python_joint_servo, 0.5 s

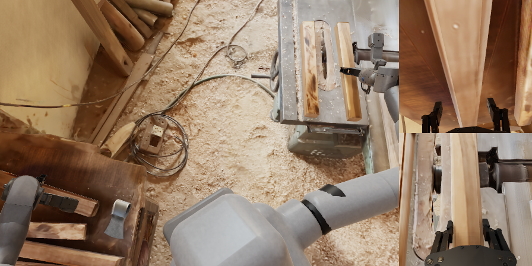R joints 92 105 -112 -72 95 34 -3, 319 -782 68, 50 -39 -77, -56 -83 5, 45. L joints -130 60 148 -97 16 -10 -58, 477 449 92, 31 28 -91, -67 74 0, 72. Camera 118 29 1003, 27 -16 -95, -50 -87 0
right.servo_j([1.606, 1.829, -1.951, -1.250, 1.659, 0.590, -0.044])
right.gripper.move(0.045)
left.servo_j([-2.267, 1.052, 2.590, -1.686, 0.282, -0.182, -1.014])
left.gripper.move(0.072)

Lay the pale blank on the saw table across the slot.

right.servo_j([1.594, 1.794, -2.034, -1.225, 1.705, 0.509, -0.039])
right.gripper.move(0.000)
left.servo_j([-2.122, 1.102, 2.467, -1.674, 0.358, -0.169, -1.023])
